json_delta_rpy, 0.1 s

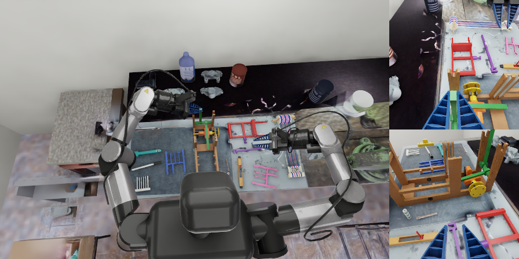R 348 -295 152, 15 85 -50, 99 -17 0, 20. L 510 -37 210, 1 -87 -50, -100 -1 0, 8. Camera 21 -1 1133, 39 -1 -92, -6 -100 -2

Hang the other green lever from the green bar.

{"right": {"grip": 0.21}, "left": {"position": {"x": 0.0, "y": 0.0, "z": -1.8}, "grip": 0.00}}
